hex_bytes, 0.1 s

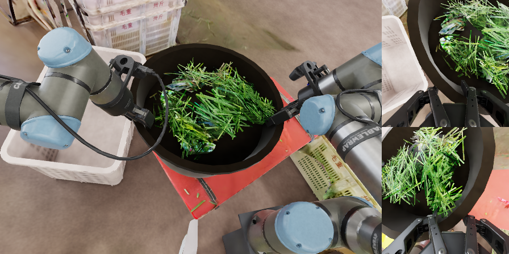R 326 590 385, -40 91 7, 73 28 62, 62. L -71 586 348, 36 92 14, 84 -26 -47, 62. Camera 857, 10 86 50, 99 -12 0

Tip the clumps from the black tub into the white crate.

8197F47FB800800800C0680D7EC7EE800800800C19
